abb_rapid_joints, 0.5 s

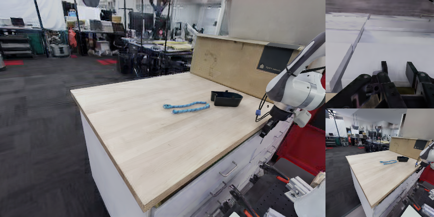R joints -63 10 19 -158 15 173 -62, 298 -275 -59, 13 1 -99, -4 100 0, 34. Camera 108 563 397, 68 -55 -48, -59 -80 9
MoveAbsJ [-62.8,10.3,19.1,-158.2,14.8,172.5,-62.1], vmax, fine, tool0;
g_MoveTo 33.7;

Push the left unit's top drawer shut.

MoveAbsJ [-62.6,11.7,20.5,-156.6,16.3,173.0,-62.3], vmax, fine, tool0;
g_MoveTo 33.9;
